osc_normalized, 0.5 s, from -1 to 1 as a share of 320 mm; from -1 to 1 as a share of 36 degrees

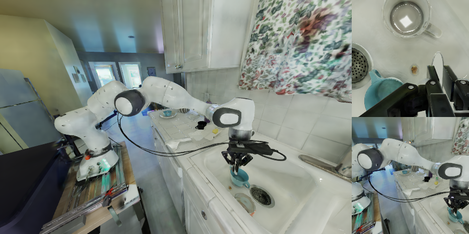R 565 -540 210, -14 -14 -98, -72 70 0, 13. Camera 154 -693 656, 47 79 -39, 84 -54 -6

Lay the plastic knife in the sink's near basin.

[-0.012, 0.032, -0.312, -0.005, -0.010, 0.001, 1.00]
